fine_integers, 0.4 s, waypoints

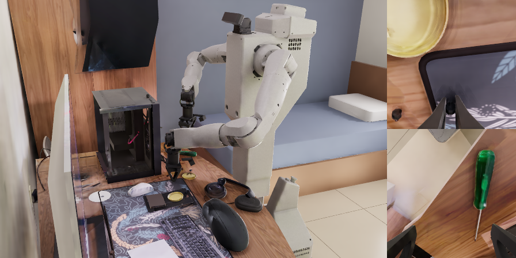R 294 -241 122, 0 0 -100, 65 76 0, 79. L 488 93 12, 1 0 -100, 16 99 0, 10. Camera 976 1695 883, -33 -88 -34, -94 35 0
29427,-24136,12180,-10972,-29414,57,7899,48840,9314,1215,2441,31223,-25,1000

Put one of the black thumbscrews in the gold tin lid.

29411,-24142,12163,-10964,-29424,39,8042,48955,9436,2310,2466,31192,67,0
